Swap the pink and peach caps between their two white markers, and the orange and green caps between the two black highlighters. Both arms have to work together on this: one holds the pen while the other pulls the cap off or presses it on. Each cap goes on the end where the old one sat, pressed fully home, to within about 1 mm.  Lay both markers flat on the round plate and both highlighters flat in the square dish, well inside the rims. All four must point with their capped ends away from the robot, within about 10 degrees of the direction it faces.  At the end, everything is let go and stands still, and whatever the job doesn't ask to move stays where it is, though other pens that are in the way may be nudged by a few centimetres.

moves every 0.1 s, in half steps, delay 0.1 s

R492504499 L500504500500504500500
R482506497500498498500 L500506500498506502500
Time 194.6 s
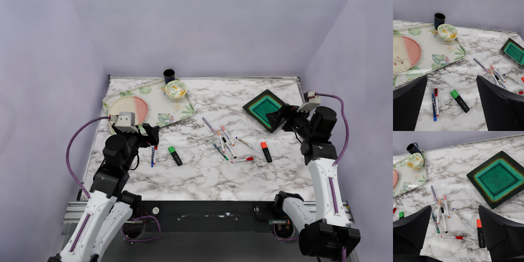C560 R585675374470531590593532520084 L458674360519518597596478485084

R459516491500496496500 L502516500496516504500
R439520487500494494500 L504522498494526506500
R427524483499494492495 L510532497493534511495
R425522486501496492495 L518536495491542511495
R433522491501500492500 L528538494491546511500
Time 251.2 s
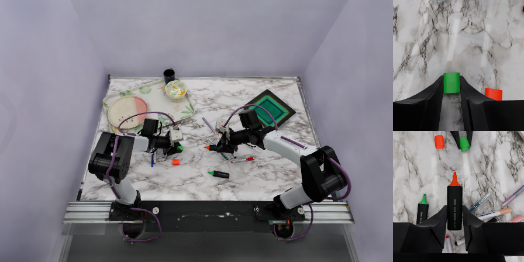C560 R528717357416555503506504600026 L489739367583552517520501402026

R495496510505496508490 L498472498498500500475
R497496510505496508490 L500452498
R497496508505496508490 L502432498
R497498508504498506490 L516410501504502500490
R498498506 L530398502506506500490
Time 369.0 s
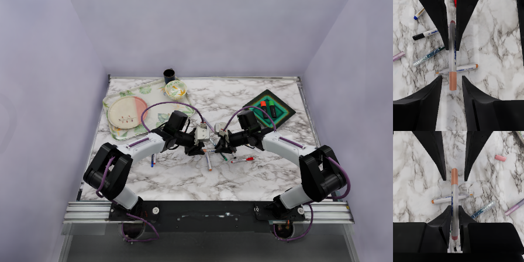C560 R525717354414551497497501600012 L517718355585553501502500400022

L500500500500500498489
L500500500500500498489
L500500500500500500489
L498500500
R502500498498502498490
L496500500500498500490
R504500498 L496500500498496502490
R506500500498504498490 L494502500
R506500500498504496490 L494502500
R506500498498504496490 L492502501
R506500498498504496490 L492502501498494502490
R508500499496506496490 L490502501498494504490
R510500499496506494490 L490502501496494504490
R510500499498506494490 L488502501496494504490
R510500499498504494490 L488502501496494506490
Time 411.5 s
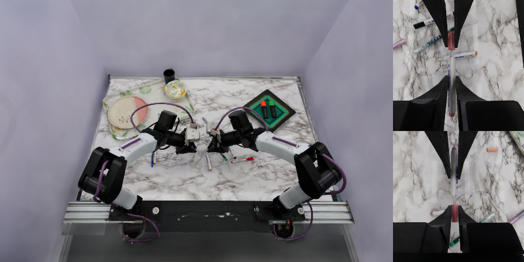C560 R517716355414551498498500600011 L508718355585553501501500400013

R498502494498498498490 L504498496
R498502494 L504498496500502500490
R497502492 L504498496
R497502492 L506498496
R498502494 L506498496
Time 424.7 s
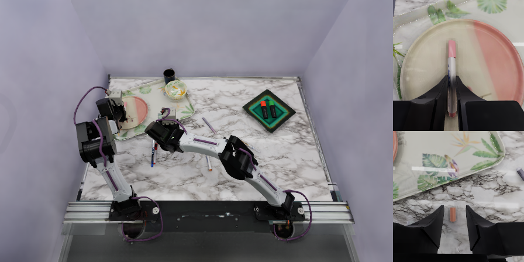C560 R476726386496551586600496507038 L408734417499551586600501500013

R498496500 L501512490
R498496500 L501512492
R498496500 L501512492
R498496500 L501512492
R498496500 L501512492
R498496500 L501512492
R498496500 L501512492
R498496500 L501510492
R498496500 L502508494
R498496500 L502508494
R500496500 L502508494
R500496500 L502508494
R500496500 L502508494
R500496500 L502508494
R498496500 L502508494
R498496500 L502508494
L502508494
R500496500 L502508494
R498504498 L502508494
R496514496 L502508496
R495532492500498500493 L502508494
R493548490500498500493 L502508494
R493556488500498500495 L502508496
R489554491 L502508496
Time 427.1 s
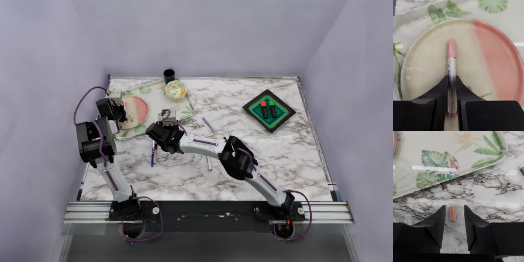C560 R476728385495552585600496508032 L408734417499552586600501501013

R490554495 L502508496
R494556496 L502508496
R498562496 L502508496
R500568496 L502508496
R502568496 L502508496
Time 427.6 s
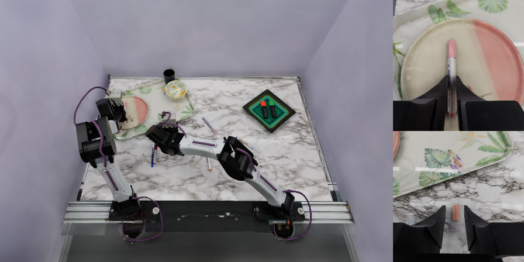C560 R475730385493550586600499509032 L408734417499552586600501501013

R502570496498500494500 L502508496
R504572494498500494500 L502508496
R502566494498500494500 L502508496
R504562496498500494500 L502508496
R502556496498500494500 L502508496
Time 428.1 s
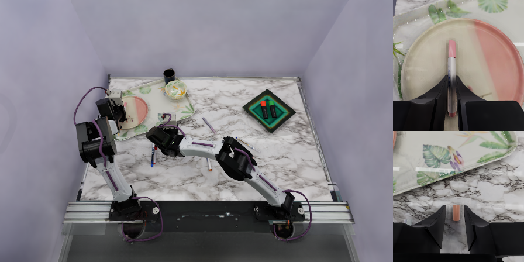C560 R474733385493550586600499509032 L408734417499552586600501501013

R504552496498500494500 L502508496
R504552494498500494500 L502508496
R504554494497500492500 L502508496
R506550494497500492500 L502508496
R506534496498500494500 L502508496
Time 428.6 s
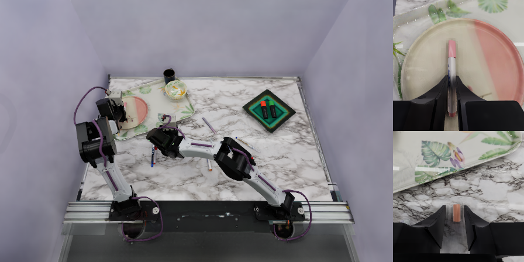C560 R474736385493550586600499509032 L408734417498552586600501501013

R506520496 L502508496
R508518497496498494500 L502508496
R508518497496498494500 L502508496
R508518497496498494500 L502508496
R508518497496500494500 L502508496
R508518495496498494500 L502508496
R508516495496498494500 L504508496
R508516495496498494500 L502508496
R508516495496500494500 L502508496
R506516496 L502508496
R506516498 L504508496
R506516496 L502508496
R506516496 L502508496
R506514498 L502508496
R506516496 L502508496
R506516496 L502508496
R506510498 L502506496498500500517
R506504498 L502506496498500500517
R506504496 L502506496498500500515
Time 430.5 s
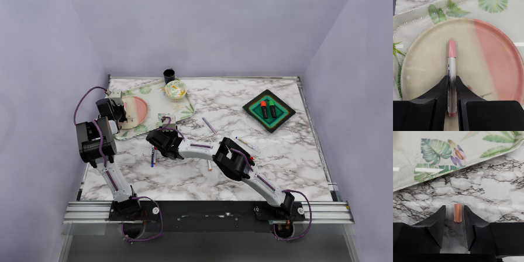C560 R474737384493549587600499508032 L408734417499552586600501501020

R506504496 L502506498
R506504498498500496468 L502502500
R506504498498498496468 L502498500
R506500498498498496480 L502490500
R506496496496498496489 L502482500
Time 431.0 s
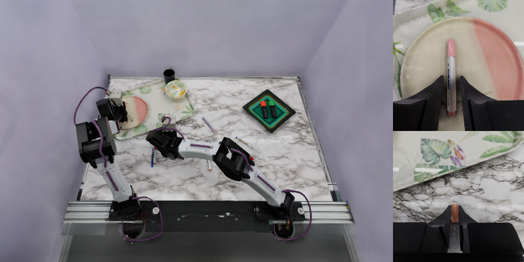C560 R474737384493549587600499508012 L408734417499552586600502501028

R506482496498500496489 L502464500
R506468498498500496489 L502446504
R506442498 L503422508
R506420498 L503396518508504499500
R508394497498496498490 L516378521514504499500
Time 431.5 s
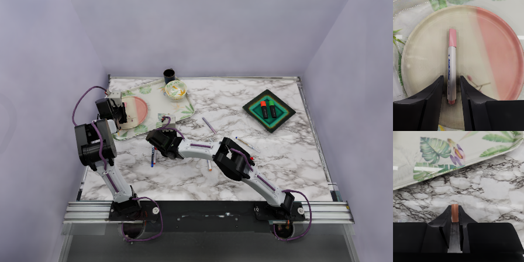C560 R474737384494551586600497509012 L408735412497560580600501503028

R510370499 L524354526522504502500
R504372504505496508490 L521354541532506504500
R495372508509498513490 L512358557540506505500
R483372517515500519490 L511372571544508505500
R495358514518494523490 L535372562544508505500
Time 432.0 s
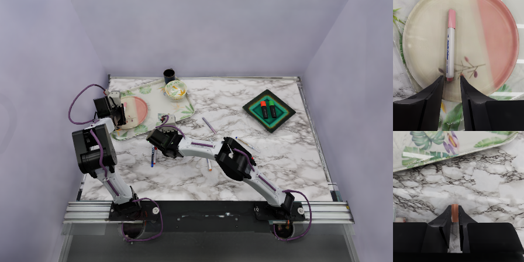C560 R478737380497559581598488513012 L409732404496569572600500506028

R495358518518494523490 L535370566545508507500
R491358519520496525490 L531370568547508507500
R472358530522500530490 L519374571548506504500
R486356527522494530490 L532376556546504503500
R488360525522496530490 L532380554544504503500
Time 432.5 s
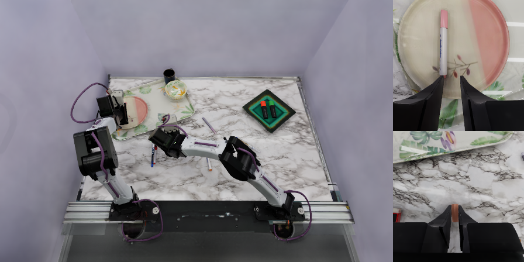C560 R481735378495561579597486518012 L413730403496570572600501505028

R486358527522498530490 L532376558546506503500
R467352537525502536490 L521376569548506504500
R464362535525502534490 L511384569546506503500
R470364532524502532490 L519386567546506503500
R472364532524502532490 L519386567546508503500
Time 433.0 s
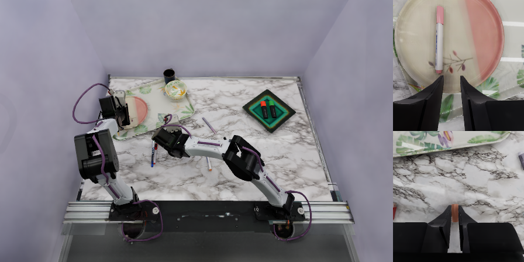C560 R483734377492562578597485521012 L415728402495570572600501506028

R494366525522494532490 L544390551546506503500
R517378515520484529490 L563398533542504503500
R536390505516476527490 L582408520540502503500
R513388513518480529490 L565406531540502503500
R505386516520476533490 L560408530542498501505
